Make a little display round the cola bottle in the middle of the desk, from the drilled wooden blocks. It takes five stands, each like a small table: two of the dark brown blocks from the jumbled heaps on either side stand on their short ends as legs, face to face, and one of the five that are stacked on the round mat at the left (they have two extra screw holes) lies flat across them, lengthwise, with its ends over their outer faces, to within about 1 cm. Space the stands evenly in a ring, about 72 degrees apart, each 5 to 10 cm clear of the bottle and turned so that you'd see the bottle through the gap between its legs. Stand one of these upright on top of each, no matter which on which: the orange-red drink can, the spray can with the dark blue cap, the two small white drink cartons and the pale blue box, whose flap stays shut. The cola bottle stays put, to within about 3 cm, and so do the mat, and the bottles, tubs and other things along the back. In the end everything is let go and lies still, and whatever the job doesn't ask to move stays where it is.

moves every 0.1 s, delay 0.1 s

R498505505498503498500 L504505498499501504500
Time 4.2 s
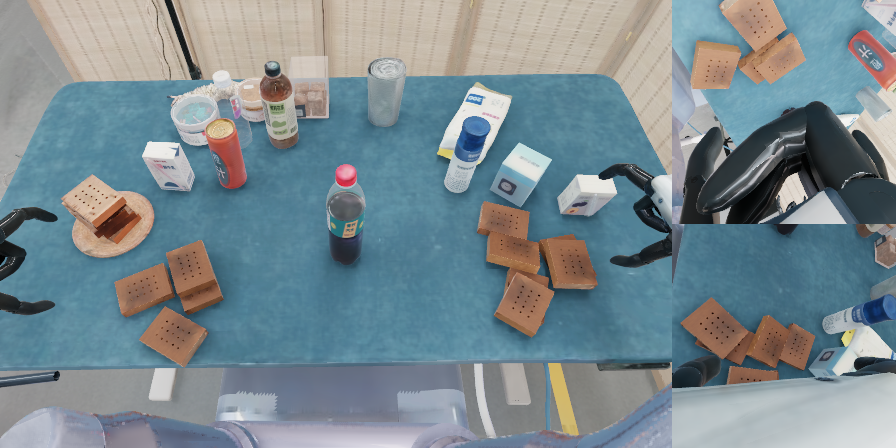C557 R592621331449579534492456589102e617548257 L403623318560572535498457590101e379550252

R495510510495506496500 L509511497498503507500
R490514516492509496500 L515516494497504509500
R490517520491511494500 L518519493497505511500
R489518521491512495500 L522521492496506512500
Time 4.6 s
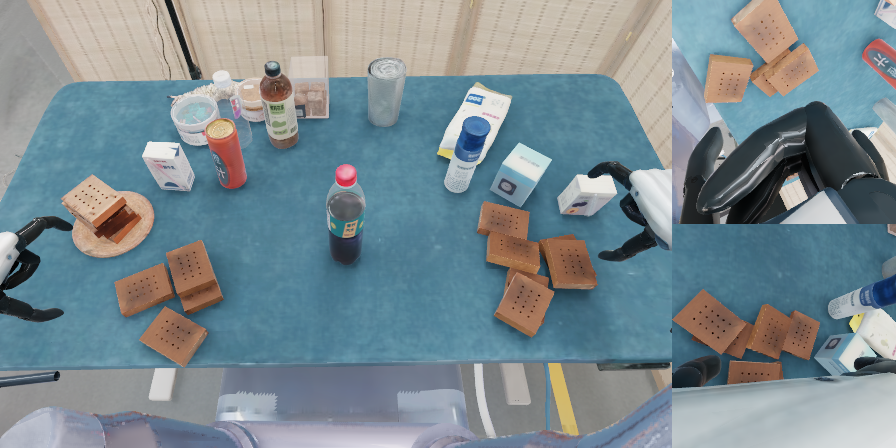C557 R590626337462587532499465594102e616550261 L407628316550581530509461592101e379552252

R489518520491512496500 L523522492495506514500
R488517520490512496500 L524521492495506514500
R489516520491512495500 L523521492495506513500
R488516519491512495500 L521520492496505513500
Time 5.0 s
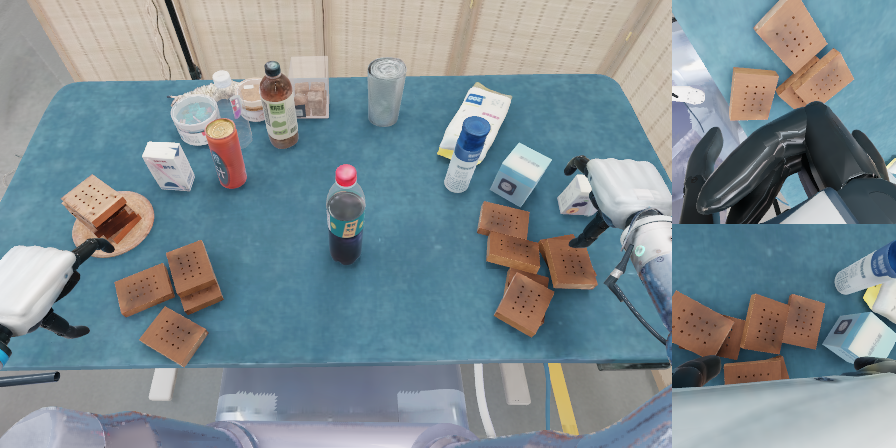C557 R586634346477594526512477596102e612558274 L416637313532593521525471592101e379556252

R488516519491513494500 L521520493496505513500
R486516521490514493489 L521520493495504511486
R486518521489515492489 L520520493495504511486
R484520522489516492500 L520519494496504511500
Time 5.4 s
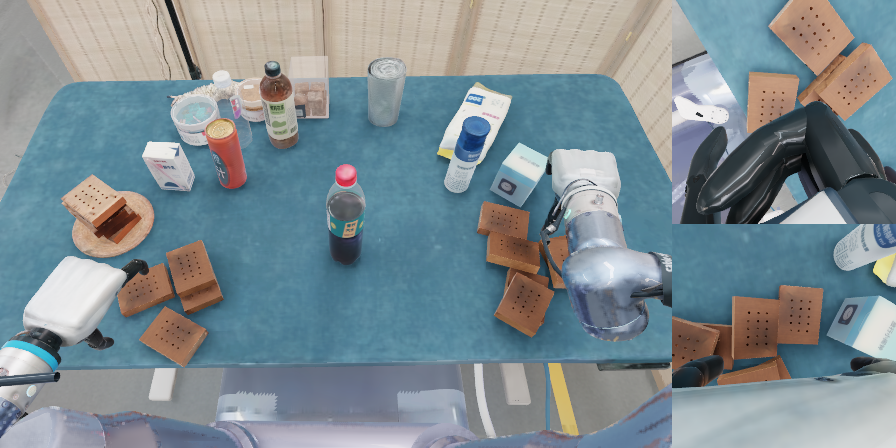C557 R582640353491598516527487595095e602566290 L422644310515598514535481592091e379562252

R483522523488517491500 L520520494496504510500
R483521520489514492500 L519520495496504509500
R484519517491512493500 L518520496496504510500
R489519512493510495500 L517520497497503508500
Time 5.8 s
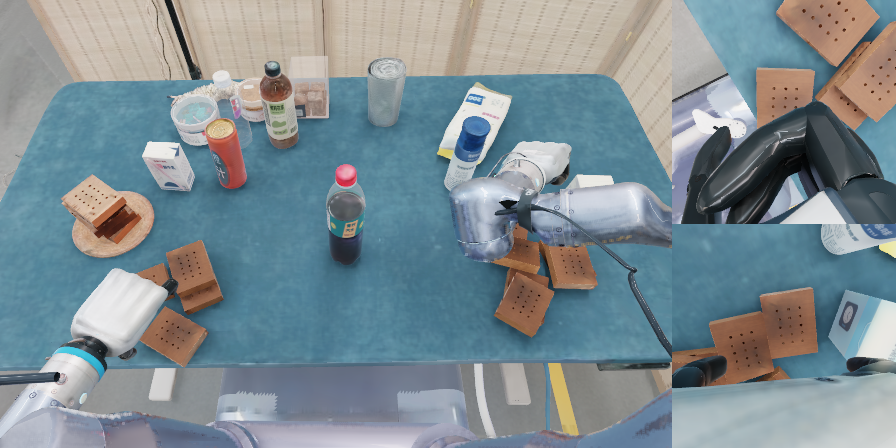C557 R577649363508600499548497588093e579576305 L429654308494600508545495589088e382572252

R489519510494507497500 L516521498497502506500
R494519506496505497500 L509520499498501504500
R494519504499502499500 L507518500499501501500
R497512501 L503511500
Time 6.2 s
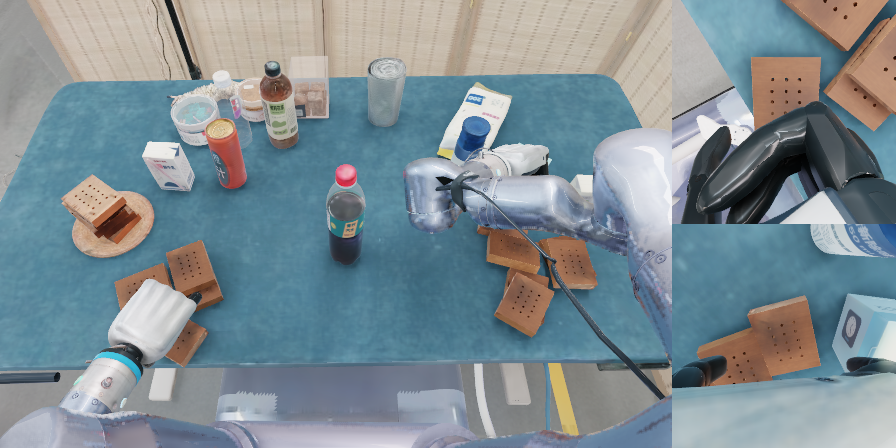C557 R574657365511599493555500584093e566580308 L433662307488599505547501588088e385580252

R499503501 L502503501
hold
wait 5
L500510500
L500520500
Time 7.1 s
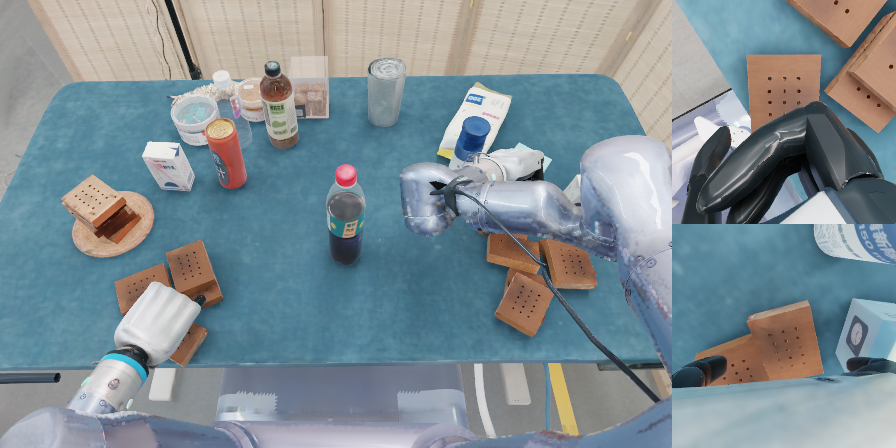C557 R574657366512599493554500584093e565582308 L433663307488599505547501588088e386582252

L502521500
L503516501
L503512501
L502509500
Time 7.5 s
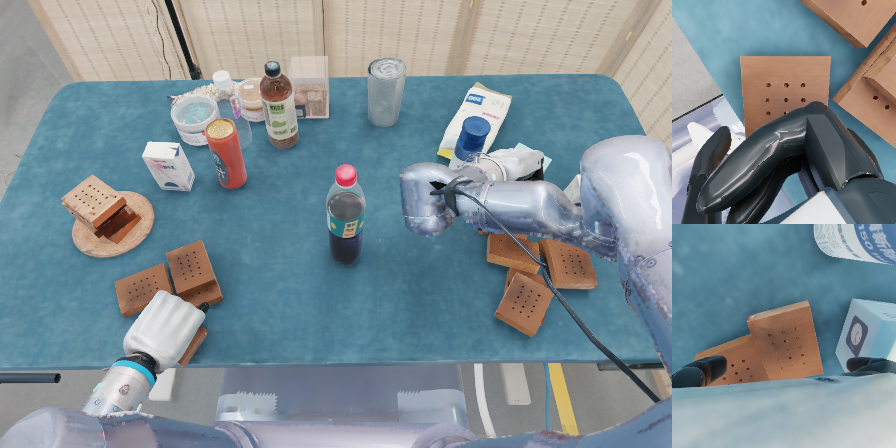C557 R574657366512599493554500584093e565582308 L433671307488599505547501588088e388586253

L502505500501500500460
L502502500501500500460
L501500500500499499460
L501500499500499499460
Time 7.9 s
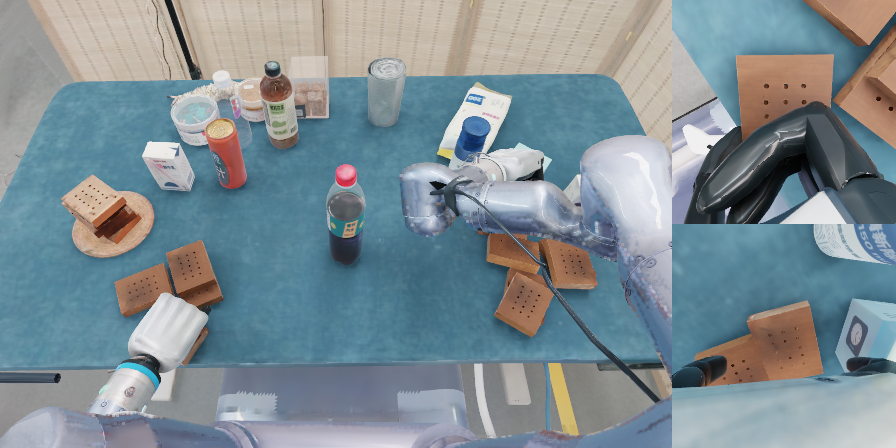C557 R574657366512599493554500584093e565582308 L434673307488599506547500588065e389588252

L501500499500500500460
L500487499500499498490
L500473498500498496490
L498468500500496491490
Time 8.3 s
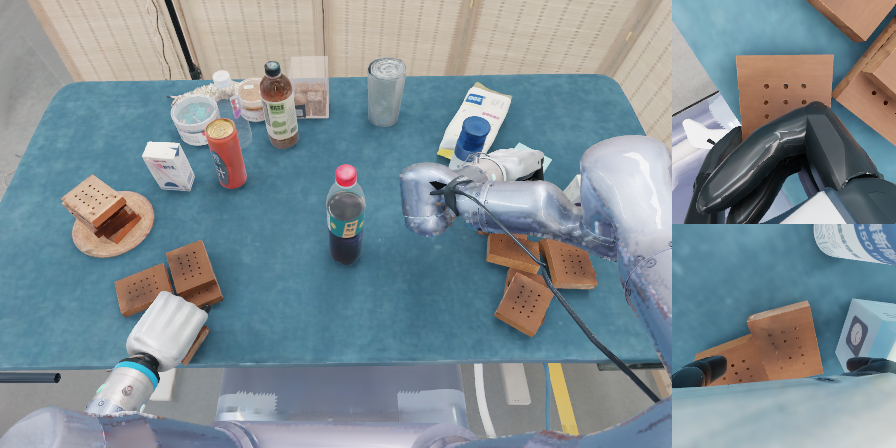C557 R574657366512599493554500584093e565582308 L434667307492600506546499589065e387585252

L499470501499494486490
L501475506500493485490
L504478510500494484490
L508480516500494484490
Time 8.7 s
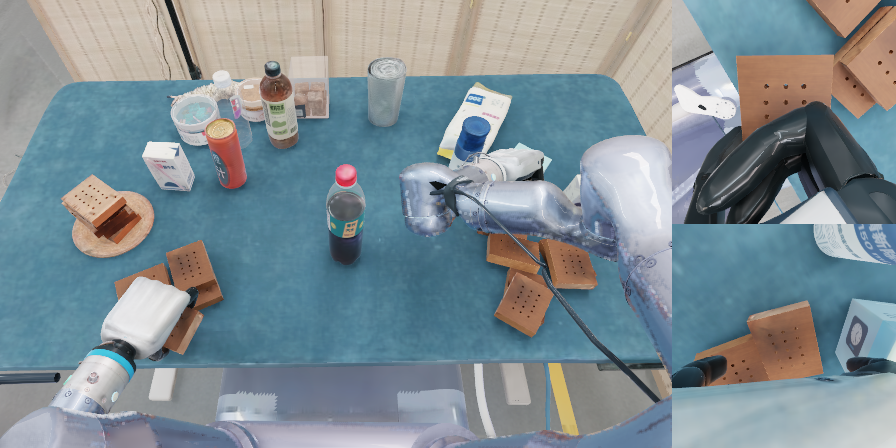C557 R574657366512599493554500584093e565582308 L436658308512599505537491593065e383578253

L511481521501495484490
L515484525500495484490
L516486528500495485490
L512491518500497490490
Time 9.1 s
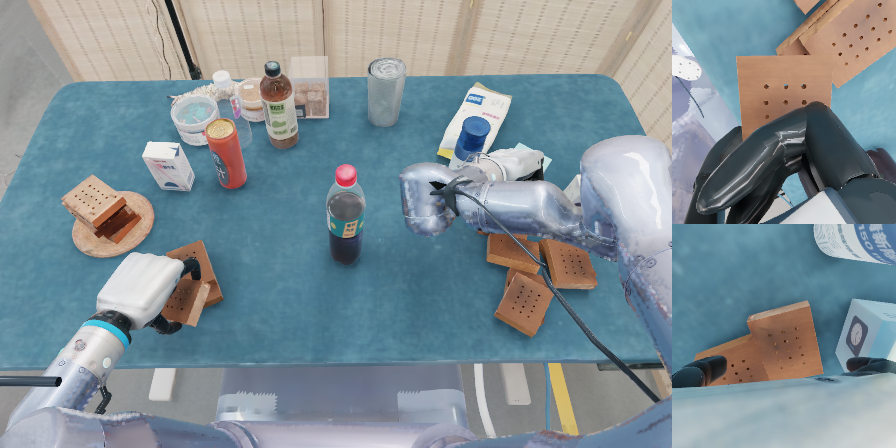C557 R574657366512599493554500584093e565582308 L441651317535593507525484595065e382574257

L512493518500497490490
L517491524499495485490
L513492520500497490490
L513495519500497490490
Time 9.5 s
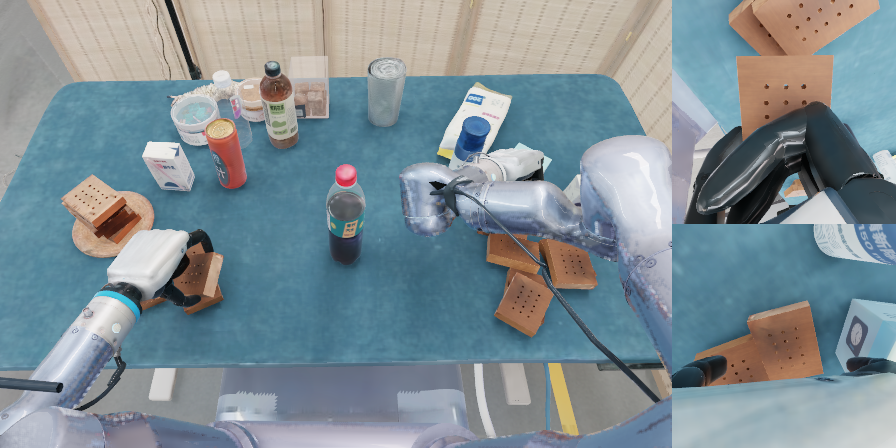C557 R574657366512599493554500584093e565582308 L446647326550586509517480597065e383575261

L517494525499495486490
L512495519500497491490
L513497519500496490490
L516497526499494485490
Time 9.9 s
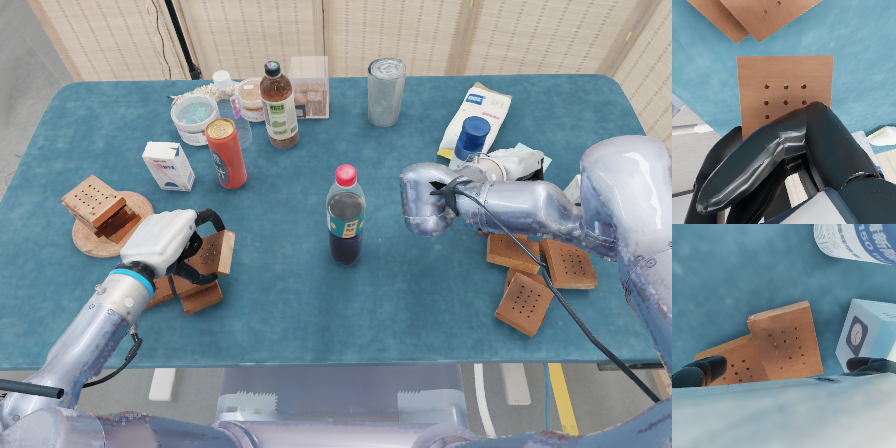C557 R574657366512599493554500584093e565582308 L451645334562577512508479597065e385578266

L521496531499494483490
L521499531499494484490
L514500518499496490490
L513500518499496490490
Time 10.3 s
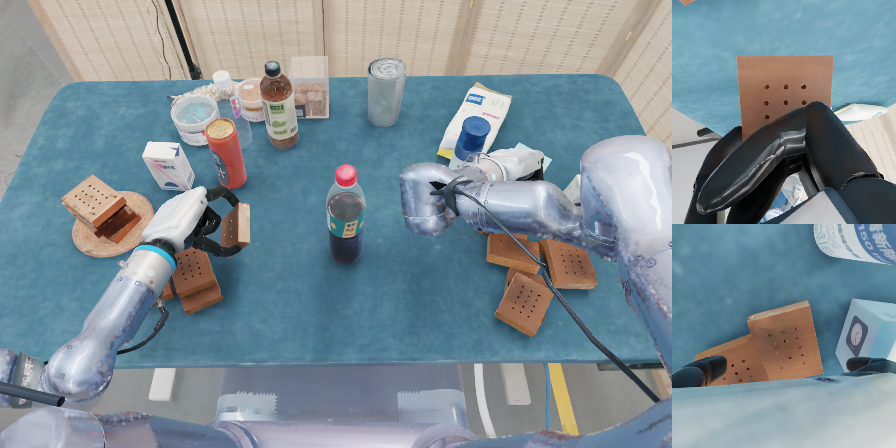C557 R574657366512599493554500584093e565582308 L458645345576562517495480598065e389584270

L516501527499494486490
L514500520500496491490
L516502519499496490490
L517504526498494486490
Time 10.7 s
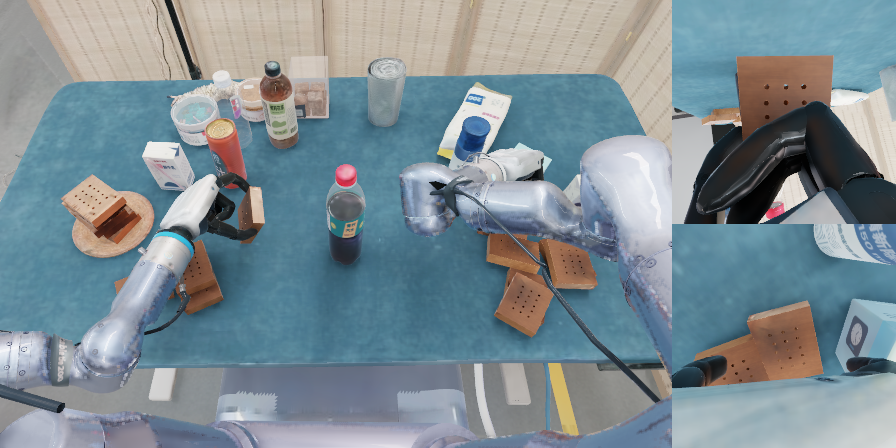C557 R574657366512599493554500584093e565582308 L462645354584550522485483597065e393590274

L514502520499496490490
L516502520499496490490
L518504527498494487490
L516503520499496490490
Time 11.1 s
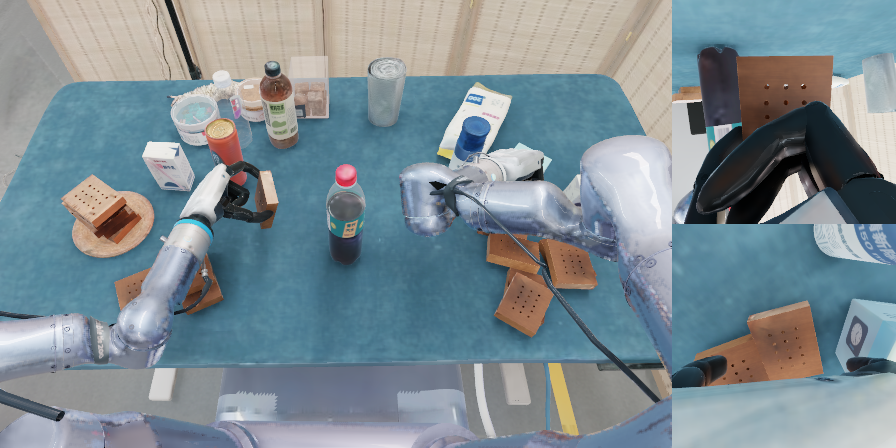C557 R574657366512599493554500584093e565582308 L468647365590534529473490596065e401596278

L516503518499497491490
L515505522499495490490
L516504520499496490490
L512502511499498494490
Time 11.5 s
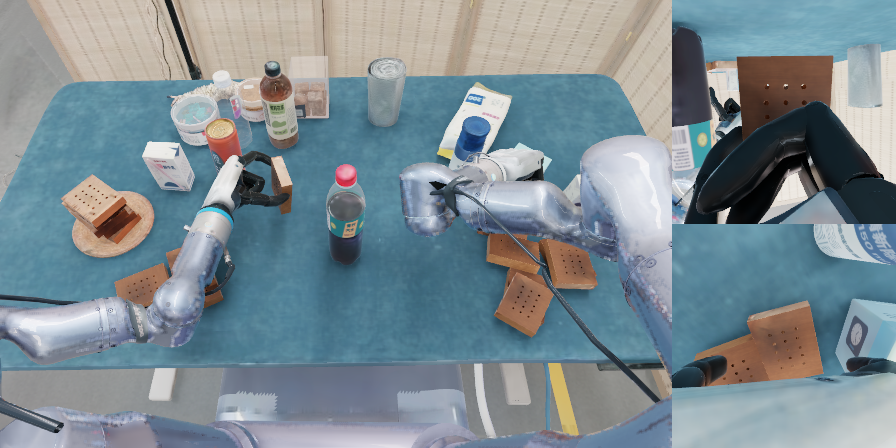C557 R574657366512599493554500584093e565582308 L474649373591522534466495594065e408600282

L508504508499498496490
L506507508500498496490
L507508507500499496490e511500511
L507506506500499497490e509498513
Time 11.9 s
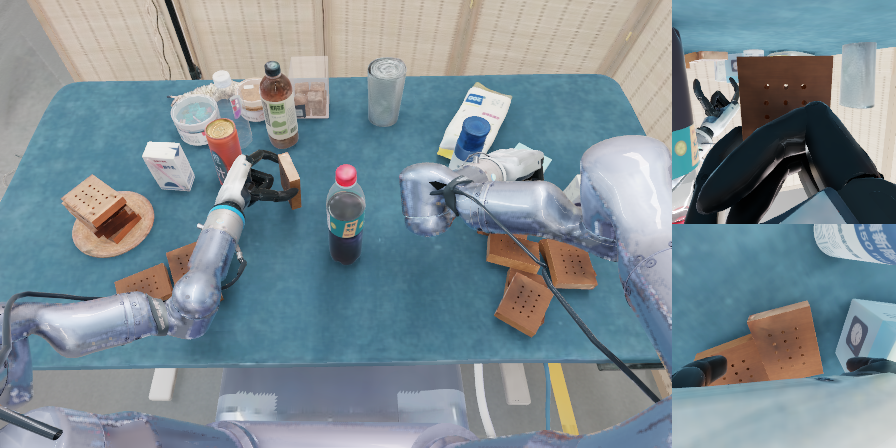C557 R574657366512599493554500584092e565582308 L476651376592516537463498593065e413602284

L505505505
L503504504500499499490
L505504503499499498490
L505503504500500497490
